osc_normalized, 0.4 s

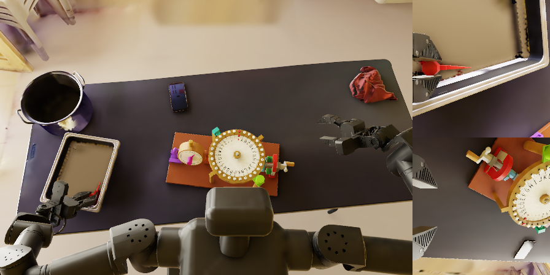R 445 -368 253, 42 43 -80, 79 27 55, 60. L 231 568 47, 46 -28 -84, -41 -91 8, 22. Camera -47 52 1351, 39 2 -92, 1 -100 -2

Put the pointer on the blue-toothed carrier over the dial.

[0.000, 0.000, 0.000, 0.000, 0.000, 0.000, -0.12, 0.075, -0.152, 0.443, -0.265, 0.185, -0.103, 1.00]
